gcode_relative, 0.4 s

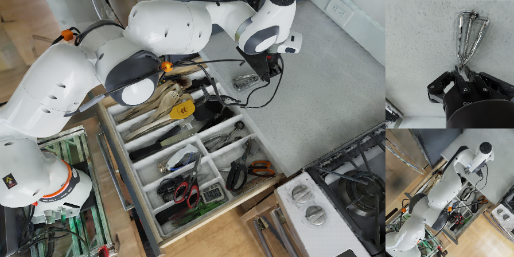R 808 118 25, 17 2 -99, -8 100 0, 27. Camera 299 -345 783, 18 41 -89, 92 -39 1

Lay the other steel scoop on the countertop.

G91 G1 X-4.4 Y-0.5 Z24.4 A0.0 B0.0 C0.0 S26.9
